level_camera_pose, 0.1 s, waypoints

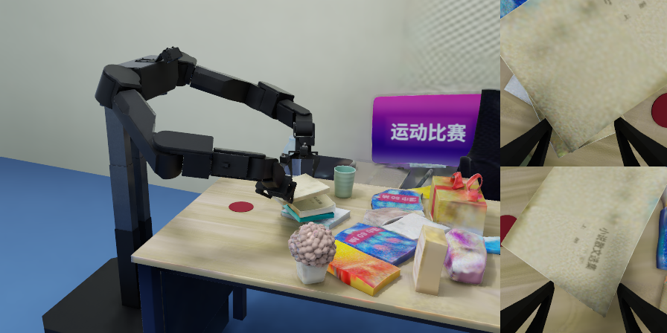R 98 686 1587, 30 81 50, 85 1 -52, 72. L 181 681 1757, -3 94 -33, -100 -1 8, 69. Camera 820, 0 34 94, 100 0 0
R524672647530581550585501448072 L545670689497594467400499508069

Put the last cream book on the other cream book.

R528669652529579554588500452072 L547667690498593463400500505067
